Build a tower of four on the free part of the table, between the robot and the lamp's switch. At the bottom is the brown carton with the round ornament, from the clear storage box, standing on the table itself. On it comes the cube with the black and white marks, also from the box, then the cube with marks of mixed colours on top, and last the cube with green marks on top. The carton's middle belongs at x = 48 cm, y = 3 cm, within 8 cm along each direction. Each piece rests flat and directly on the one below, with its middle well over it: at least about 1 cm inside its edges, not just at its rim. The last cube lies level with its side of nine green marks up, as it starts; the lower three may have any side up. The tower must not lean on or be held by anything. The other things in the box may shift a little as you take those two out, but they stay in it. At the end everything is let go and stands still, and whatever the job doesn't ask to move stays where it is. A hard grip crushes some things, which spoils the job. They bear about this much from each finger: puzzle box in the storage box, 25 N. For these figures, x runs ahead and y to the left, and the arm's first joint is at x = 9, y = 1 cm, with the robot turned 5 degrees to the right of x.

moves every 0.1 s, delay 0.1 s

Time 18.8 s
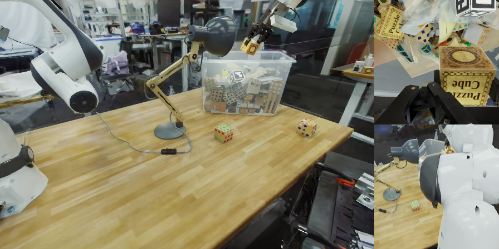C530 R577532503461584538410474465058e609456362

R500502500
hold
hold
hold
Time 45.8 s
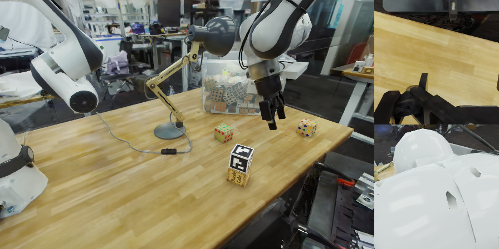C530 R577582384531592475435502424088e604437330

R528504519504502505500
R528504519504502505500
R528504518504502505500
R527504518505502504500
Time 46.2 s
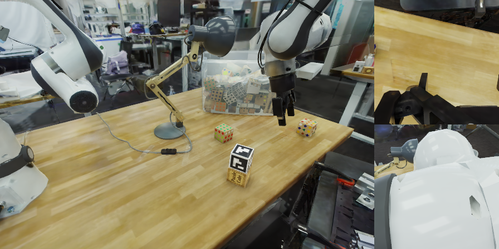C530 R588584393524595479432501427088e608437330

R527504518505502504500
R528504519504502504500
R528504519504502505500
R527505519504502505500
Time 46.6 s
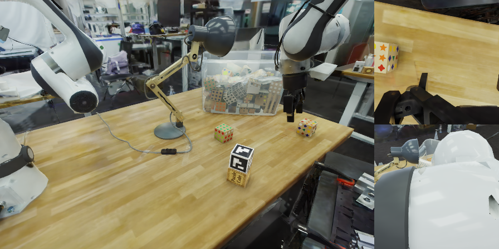C530 R600585401518597485429502429088e611437332

R526506518504502505500
R525505519504502505500
R525505519504502505500
R526505519504503504500
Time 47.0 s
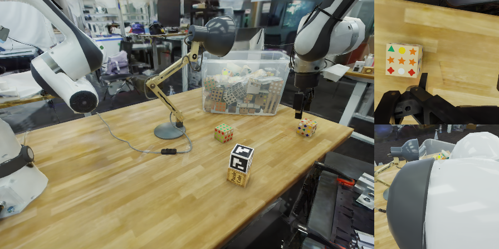C530 R611587410511599491427502432088e614437335

R526505519504503504500
R524504518503502504500
R514503511502501503500
R510503509502501503500
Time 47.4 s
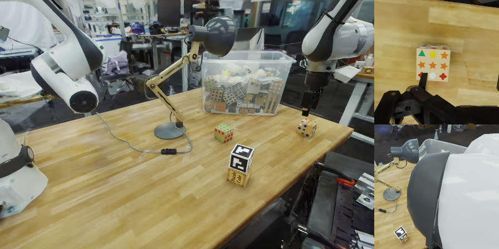C530 R621588417505600496424501434088e617439339

R510502509502501503500
R514503509502501503500
R510502508
R504502505
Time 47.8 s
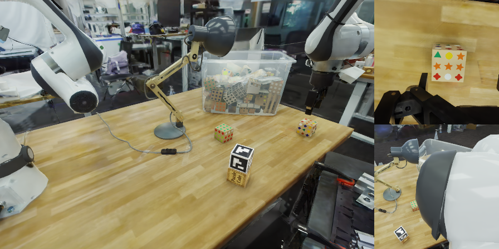C530 R626589420503600498424501435088e618440341

R504502505501501502500
R506502504
R506501504
R505501504501500501500
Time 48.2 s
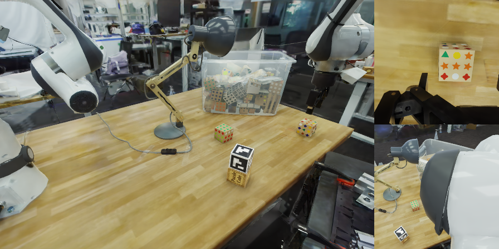C530 R628589422501600499423500436088e619441342

R504501503
R503502501
hold
R498501501
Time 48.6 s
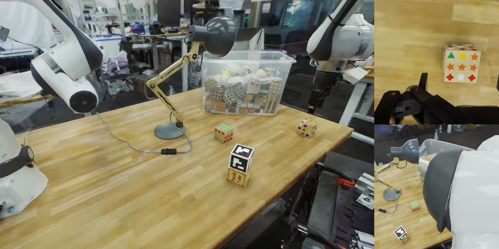C530 R629590423501600500423500436088e619441343

hold
hold
hold
hold
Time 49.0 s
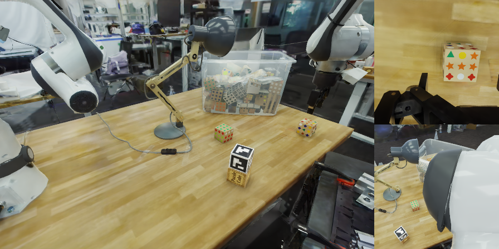C530 R629590423500600500423500436088e619442344

hold
R497513498500501500493
R494524496500501500493
R495521497500501500494
R498516500
R499512501
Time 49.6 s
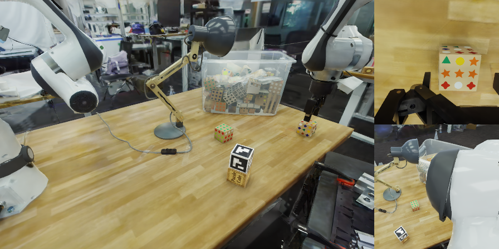C530 R628598422500600500422500437081e618445349

R499516500
R499515501
R500509501
R500507500
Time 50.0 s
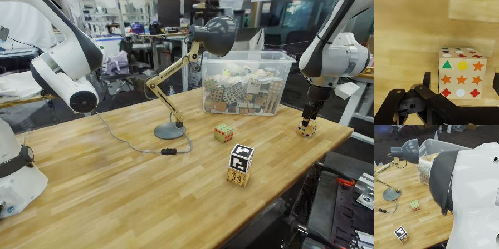C530 R627603422500600499422500437081e618447353

R500507500
R500507501
R500507501
R500507501
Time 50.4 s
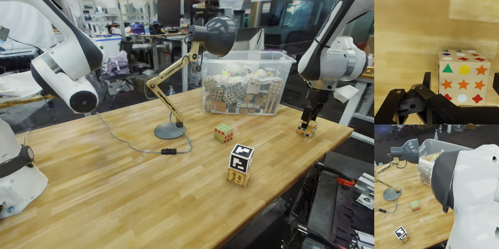C530 R627606422500600499422500437081e618449355

R500506500
R500502501
R500500501
R500500500500500500460
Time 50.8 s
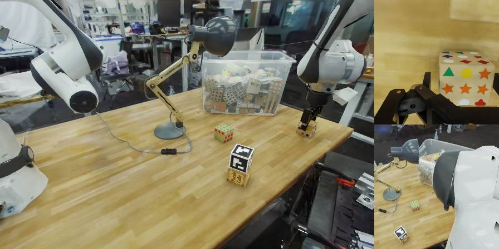C530 R627608422500600500422500437081e618450357

R500500499500500500460
R500500499500500500460
R500500500500500500460
R500500500500500500460
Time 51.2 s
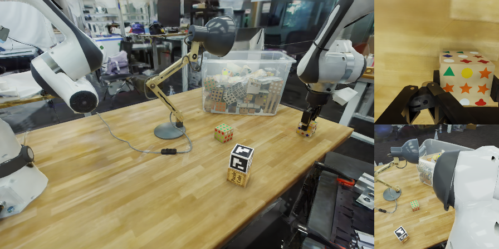C530 R627608422500600500422500437057e618450357

R500500500500500500460
R500500500500500500460
R493483495500499500460
R487465490
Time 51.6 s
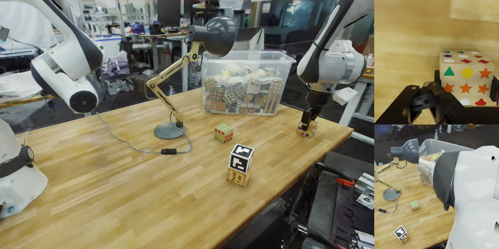C530 R627607422500600500423500437057e618448354

R478464483500498500490
R475478479500497500490
R477494481
R477492483500498499490
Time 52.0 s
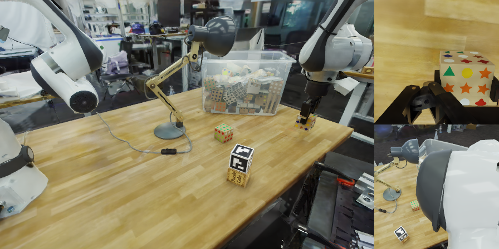C530 R615596414500600500425500434057e615440341

R475486482500497499490
R476487481500497500490
R477489481
R476489481500498500490
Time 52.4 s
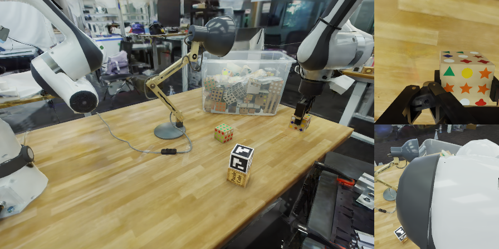C530 R607592407499600500427499431057e614437335

R476488482500497499490
R475487482500497499490
R476488481
R476488482500498500490
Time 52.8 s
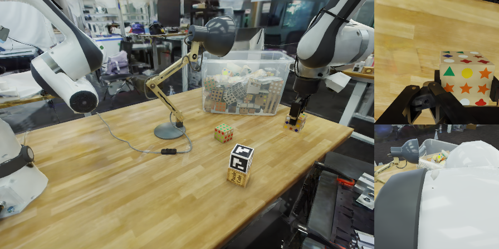C530 R596587399500600500430500428057e614435326

R476488481500497500490
R476488482500497500490
R476489482
R476489481500498499490
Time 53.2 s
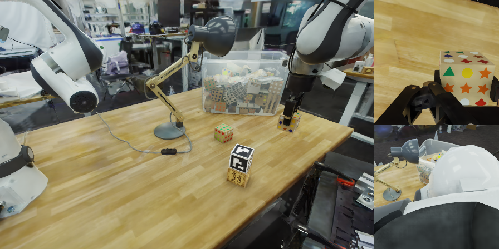C530 R585582392500600500433500425057e614433318

R476488481500497499490
R476488482
R476488482500498500490
R477489482
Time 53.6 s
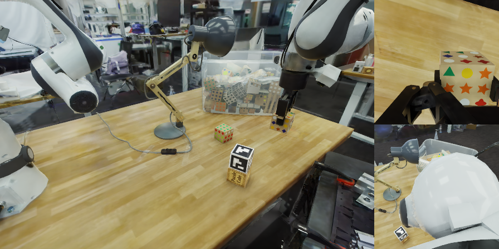C530 R575578384500600500437500423057e615432311

R477489483500498500490
R487493489
R490495492
R490496492500499500490
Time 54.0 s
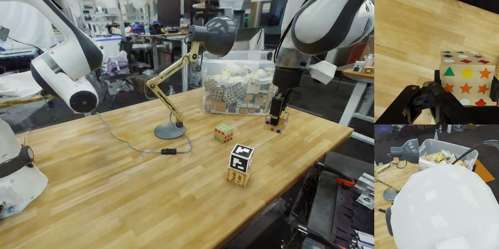C530 R569575379500600500438500421057e616432306

R487494490
R490495492
R493496495500499500490
R494497495
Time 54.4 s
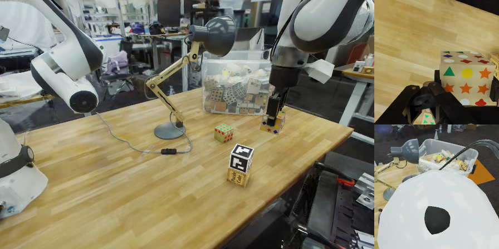C530 R564573376500600500440500420057e617432304

R494497495
R494497495
R494497496
R495497497
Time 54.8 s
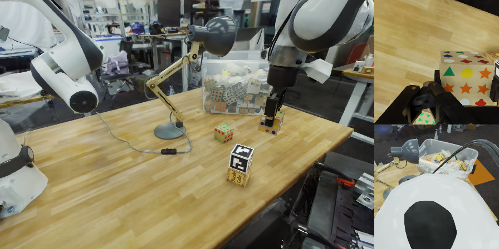C530 R562573375500600500440500420057e617432303

R498497498
R499498499
hold
hold
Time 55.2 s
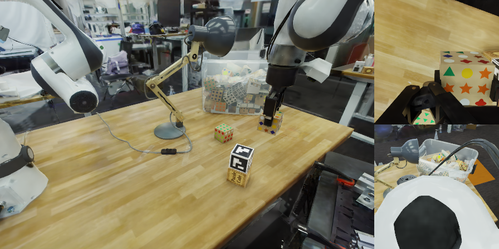C530 R561572374500600500440500420057e617432303

hold
R488499490499498500490
R476499482499497500490
R471500479500498500490
R474501482500498500490
R474501482500497500490
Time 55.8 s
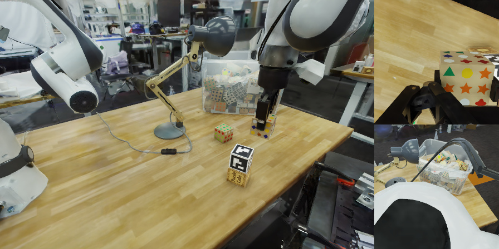C530 R551572366500600500444500417057e615432302

R473500482
R475501483500498500490
R479502486
R481503487500498500490
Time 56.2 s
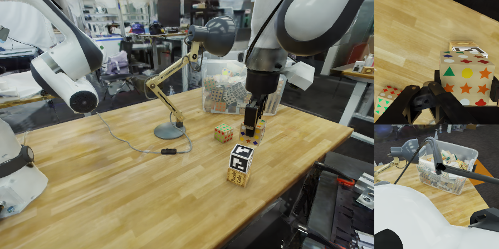C530 R541572359500600500446500416057e613432303

R484503489
R492502495
R498506500
R500510502
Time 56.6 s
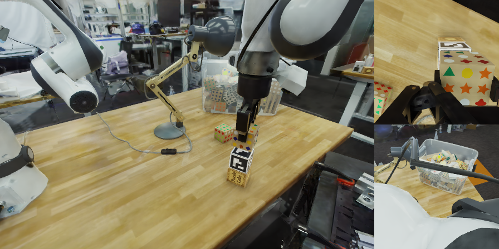C530 R537573356500600499448500415057e610432305

R499512502
R499509501
R499506501
R500504501
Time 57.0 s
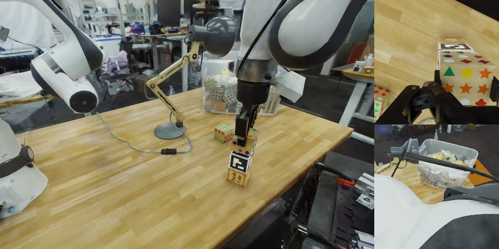C530 R536577356500600499448500415057e608432308

R500506501
R500507501
R500507501
R500504502
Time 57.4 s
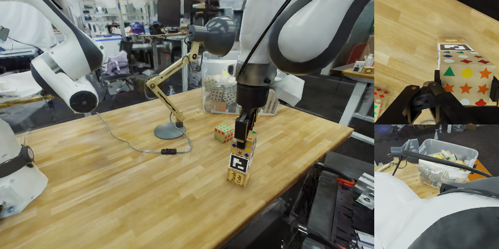C530 R536579355500600499448500415057e607433309

R500501502
hold
hold
R500500501500500500531
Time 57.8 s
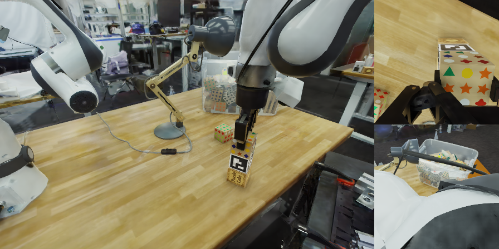C530 R536579356500600500448500415057e606433310

R500500501500500500531
R500499500500500500531
R500498500500499500524
R501479500500500500515
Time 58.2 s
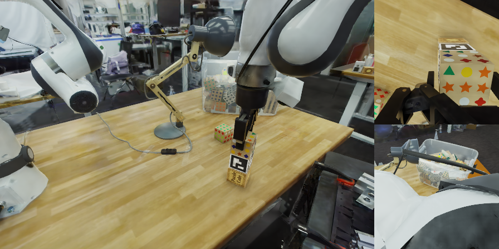C530 R536579356500600500448500415081e608433307

R501460500500500500507
R501456509500501500500
R501469519499503500500
R500497530498505500500
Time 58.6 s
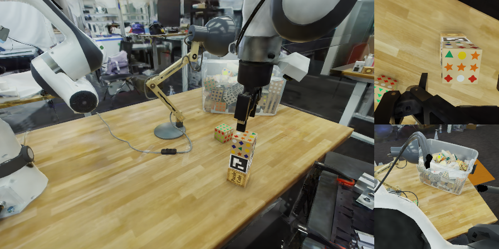C530 R536564360500600501446500416088e613432302

R499512533499505499500
R498516525500503499500
R498514526500504500500
R500512529500505500500
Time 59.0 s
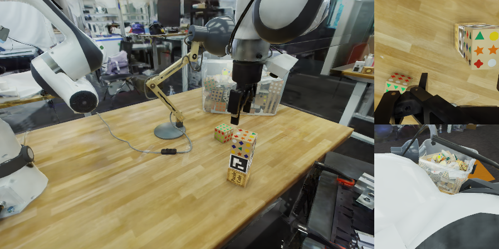C530 R536569372500600500440500420088e608433312

R500513528500504500500
R498515527500504500500
R498514528500504500500
R500513527500504500500
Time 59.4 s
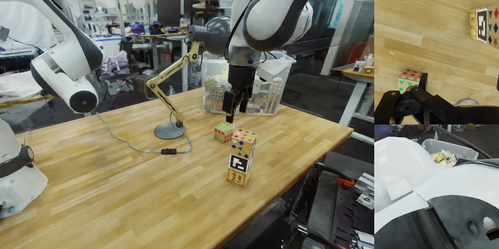C530 R536575384500600499435500424088e603435321

R500515528500504500500
R499514528501504500500
R499513526500504500500
R499515527500504500500
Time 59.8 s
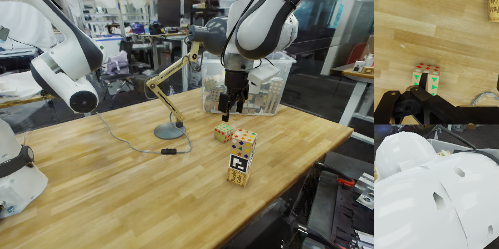C530 R536581395500600499430500428088e599439332

R499513527500504500500
R499513526500504500500
R500508515
R499505511
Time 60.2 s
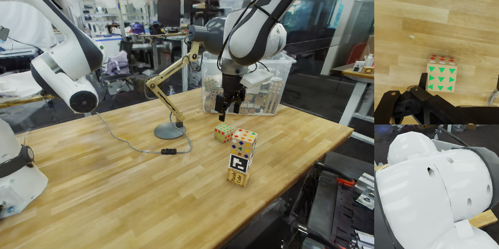C530 R536586405500600499427499432088e596443339

R499504511501502500500
R500507514
R500507511
R500504508500501500500
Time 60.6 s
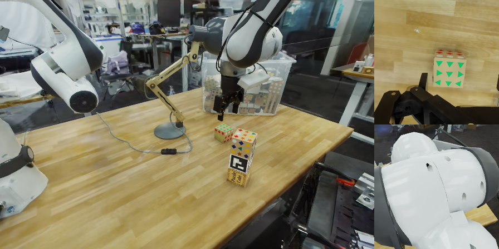C530 R536588409500600500425500433088e594445343

R500502508
R501504507
R500504506500501499500
R500504506
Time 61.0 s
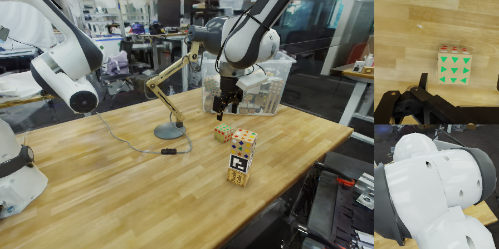C530 R535589412500600500424500434088e594447345

R500502505
R500501502
hold
hold
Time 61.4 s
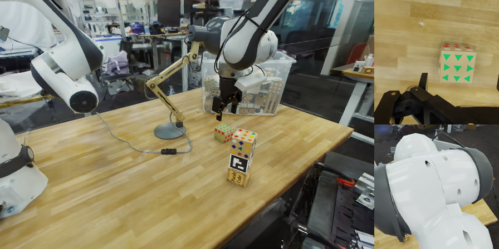C530 R535590413500600500424500435088e592449347

hold
R499513501500501500493
R496524501500502500493
R496522502500501500494
R497517502
R500512502
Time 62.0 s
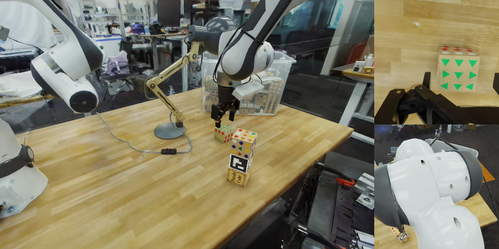C530 R534598413500600500423500436081e590452350

R500515500
R499515501
R499510501
R499508501
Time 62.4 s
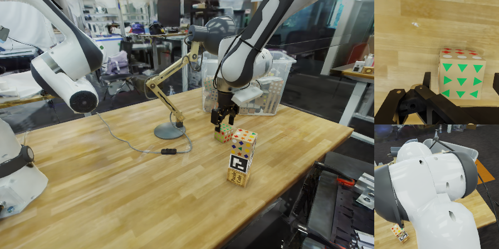C530 R534603413500600500423500436081e588455352

R499508501
R500507501
R500507501
R500508501
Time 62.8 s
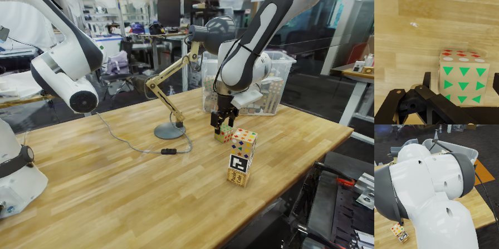C530 R534606413500600500423500436081e587456353

R499507501
R499503501
hold
R500500501500501500460
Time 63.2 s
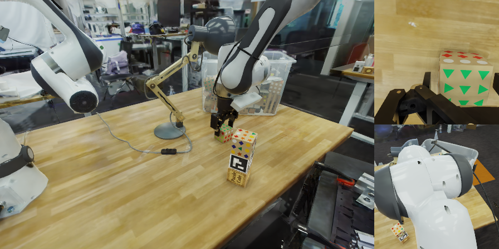C530 R534608413500600500423500436081e586458354

R501501500500501500460
R500501500500500500460
R500501500500500500460
R500500500500500500460
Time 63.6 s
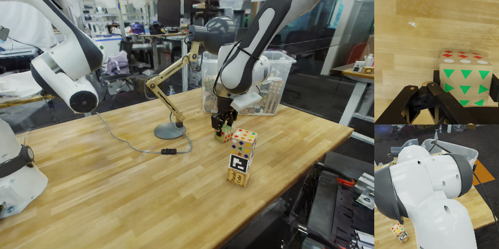C530 R534608413500600500423500436057e586458354

R500500500500500500460
R500500500500500500460
R500480496500499500460
R501459491
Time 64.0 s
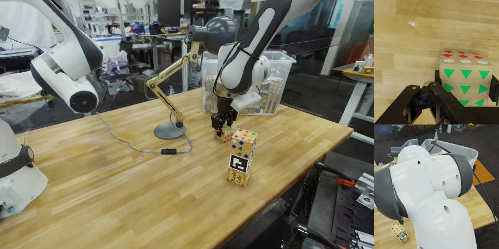C530 R534606413500600500423500436056e588455351

R502446479500496500490
R502451470499494500490
R502461468499495501490
R502460470499495501490
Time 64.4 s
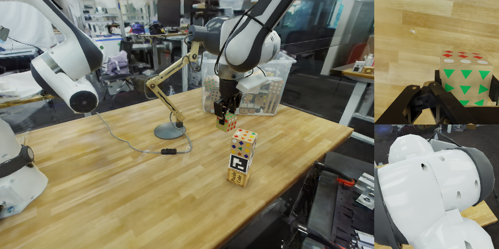C530 R534586404500600500428500431056e595443338

R503457470500494500490
R502456469500494500490
R501458469499494500490
R502459468499494500490
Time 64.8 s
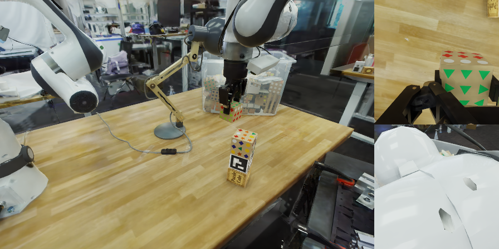C530 R535568392500600500435500424056e603436323

R502472473499496500490
R502487480500498500490
R501497487500498500490
R500496490
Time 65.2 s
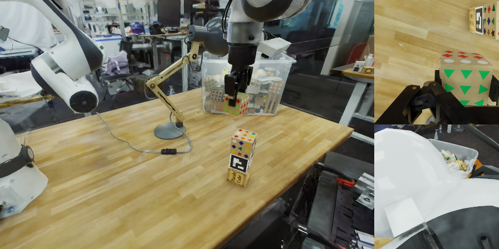C530 R536560383501600500438500421056e609433312

R500493490500499501490
R501495491
R501496492500499500490
R500496492
